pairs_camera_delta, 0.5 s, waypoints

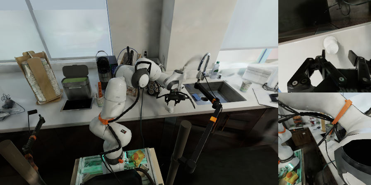R 288 109 1253, -2 77 64, -99 -9 8, 61. Camera 915, 0 -80 -59

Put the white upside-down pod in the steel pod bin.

position x=+7 y=+36 z=+30 rotation rx=+0.5 ry=+0.8 rz=-1.5
